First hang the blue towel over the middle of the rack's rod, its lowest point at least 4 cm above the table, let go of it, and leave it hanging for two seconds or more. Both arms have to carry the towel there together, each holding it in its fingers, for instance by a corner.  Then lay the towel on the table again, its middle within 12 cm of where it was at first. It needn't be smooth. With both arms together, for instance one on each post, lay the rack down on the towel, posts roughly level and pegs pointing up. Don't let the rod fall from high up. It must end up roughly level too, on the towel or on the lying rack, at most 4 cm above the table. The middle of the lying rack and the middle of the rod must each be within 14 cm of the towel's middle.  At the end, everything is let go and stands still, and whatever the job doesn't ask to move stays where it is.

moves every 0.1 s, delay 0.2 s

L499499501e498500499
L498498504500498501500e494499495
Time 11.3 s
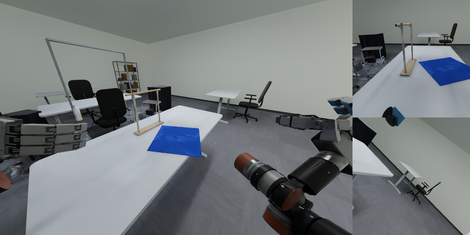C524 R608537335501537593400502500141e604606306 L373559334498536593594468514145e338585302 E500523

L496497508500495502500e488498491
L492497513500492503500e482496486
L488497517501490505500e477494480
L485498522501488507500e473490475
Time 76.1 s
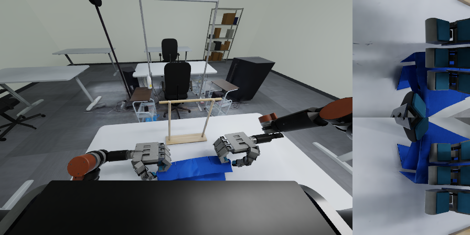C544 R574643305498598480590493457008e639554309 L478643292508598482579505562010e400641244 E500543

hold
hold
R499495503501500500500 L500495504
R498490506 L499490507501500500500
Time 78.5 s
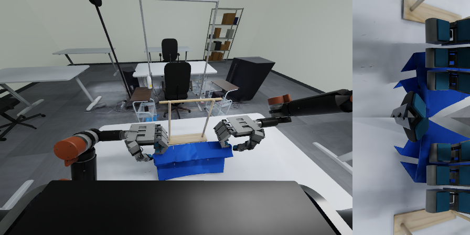C544 R571620317496599489589498455008e639536304 L474621306506599490580501560010e400634268 E500543

R498490504501500501500 L498490505
R497490504 L497490504
R496488504501500500500 L497488505501501500500
R496487504 L496487506
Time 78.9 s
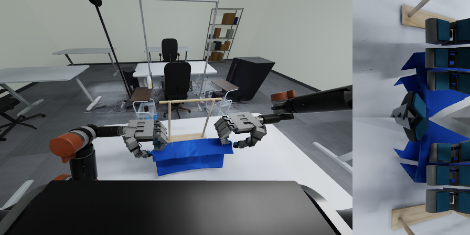C544 R570615318496599490589499454008e640533303 L473616308506599492580500560010e400632273 E500543

R496487503502500500500 L496487505
R496487504 L496487505502500500500
R496487504 L496487505
R496487504501500500500 L497487505
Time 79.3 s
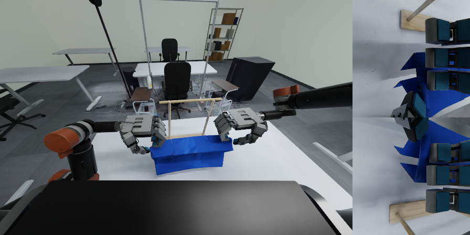C544 R568610320496600492589500454008e639529301 L472610310506600493581499559010e399629278 E500543

R496488504 L497488505
R496488503501500500500 L496488503502500500500
R496487502 L496487503
R495487501501500501500 L496486503
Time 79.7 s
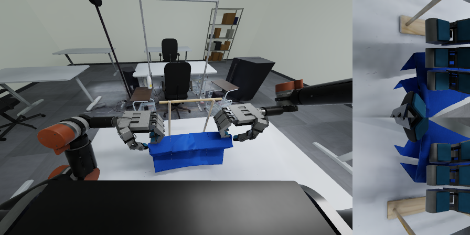C544 R567605322496600493589500454008e638526300 L470605312506600495581498559010e399626282 E500543

R495487502502500501500 L496486503
R496487502 L496487503502500500500
R495487501 L495487503
R495486501501501500500 L495487502
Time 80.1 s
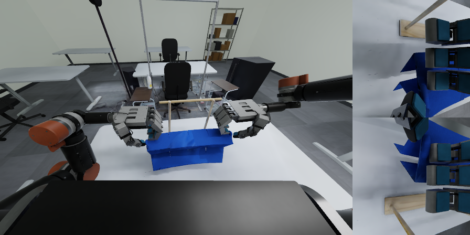C544 R565599322495600495589502454008e638523298 L468600313506600496581498559010e399622286 E500543

R496489502 L497489502
R497489501 L497489502502501500500
R496487500501500500500 L496487501
R495486500 L495486501
